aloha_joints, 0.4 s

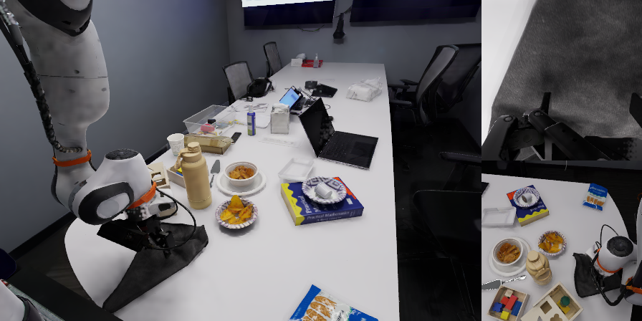R joints 6 34 9 -156 25 192 -12, 334 59 26, -1 0 -100, 1 100 0, 80. Camera 22 -399 620, 77 38 -52, 41 -91 -6
[0.105, 0.598, 0.159, -2.722, 0.444, 3.351, -0.212, 0.92]

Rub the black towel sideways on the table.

[0.091, 0.660, 0.166, -2.695, 0.435, 3.387, -0.214, 0.92]
